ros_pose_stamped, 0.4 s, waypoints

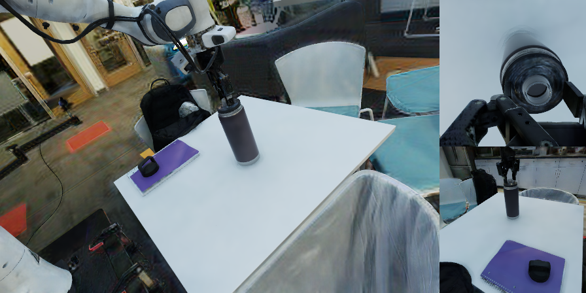R 679 14 238, 0 0 -100, 31 95 0, 60. Camera 275 -646 563, 37 77 -52, 73 -59 -34
pose: {position: {x: 0.6790, y: 0.0140, z: 0.2377}, orientation: {x: -0.159, y: -0.987, z: -0.001, w: 0.002}}
gripper: {position: 0.0601}

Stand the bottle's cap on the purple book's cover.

pose: {position: {x: 0.6792, y: 0.0140, z: 0.2383}, orientation: {x: -0.159, y: -0.987, z: -0.001, w: 0.002}}
gripper: {position: 0.0157}
